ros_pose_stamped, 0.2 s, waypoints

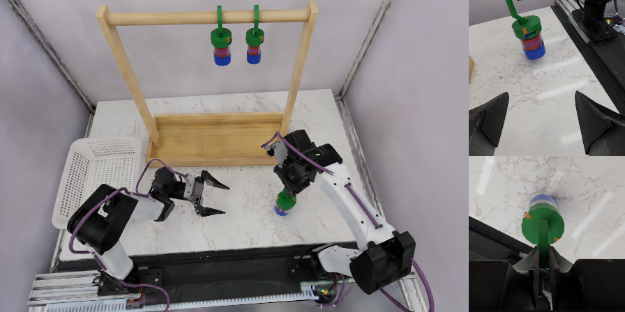R 216 -219 172, 22 19 -96, 54 -84 -5, 10. L 216 -8 129, -22 -98 -1, -97 22 -14, 77. Camera -105 -36 965, 50 -2 -87, -6 -100 -1
right_pose: {position: {x: 0.2161, y: -0.2191, z: 0.1721}, orientation: {x: -0.951, y: -0.273, z: -0.134, w: 0.064}}
right_gripper: {position: 0.0098}
left_pose: {position: {x: 0.2165, y: -0.0081, z: 0.1292}, orientation: {x: 0.403, y: -0.585, z: 0.478, w: 0.516}}
left_gripper: {position: 0.0767}

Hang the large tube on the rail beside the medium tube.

right_pose: {position: {x: 0.2126, y: -0.1885, z: 0.1906}, orientation: {x: -0.862, y: -0.456, z: -0.196, w: 0.108}}
right_gripper: {position: 0.0000}
left_pose: {position: {x: 0.2152, y: -0.0024, z: 0.1212}, orientation: {x: 0.422, y: -0.579, z: 0.465, w: 0.520}}
left_gripper: {position: 0.0778}
